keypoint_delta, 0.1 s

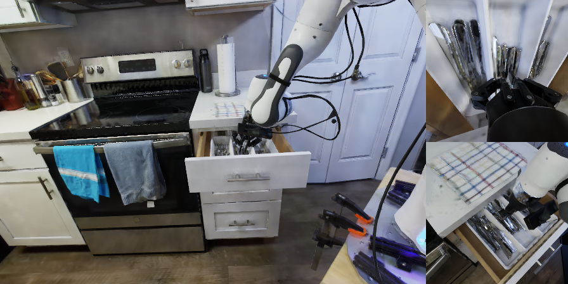R 106 456 831, -21 96 20, -97 -23 8, 18. Camera 318, -3 44 90, 100 7 0

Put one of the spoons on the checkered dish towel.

R500500500496499500504501500
